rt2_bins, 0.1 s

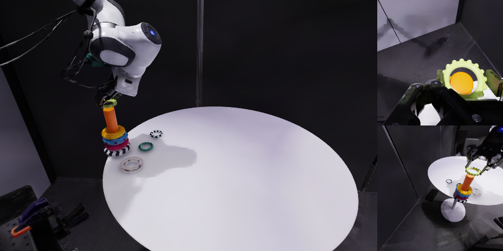R 502 257 220, -19 67 -71, 96 28 1, 66. Camera 205 -498 539, 59 64 -49, 72 -69 -2

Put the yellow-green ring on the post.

0 129 128 124 128 128 128 179
